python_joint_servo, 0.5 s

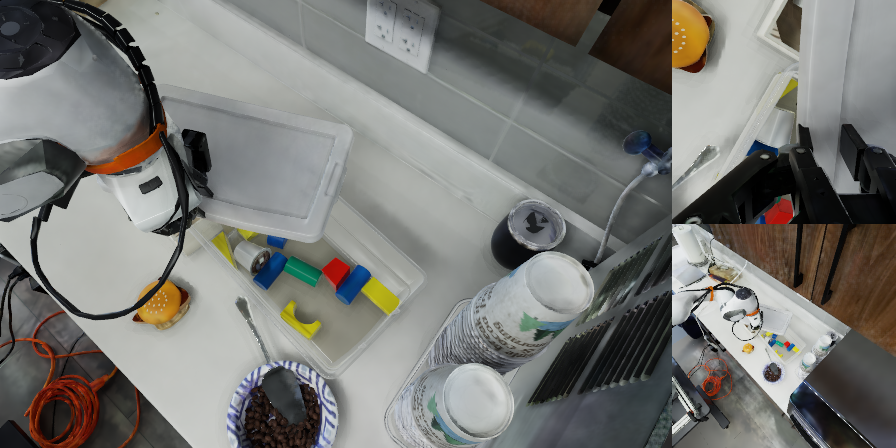R joints -17 26 0 -91 9 126 44, 698 -189 175, 19 9 -98, 90 39 21, 27. Camera 577 -527 707, 35 29 -89, 63 -78 0
arm.servo_j([-0.298, 0.454, -0.007, -1.591, 0.164, 2.202, 0.763])
arm.gripper.move(0.027)

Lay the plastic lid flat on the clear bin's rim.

arm.servo_j([-0.330, 0.419, -0.140, -1.662, 0.190, 2.294, 1.120])
arm.gripper.move(0.000)
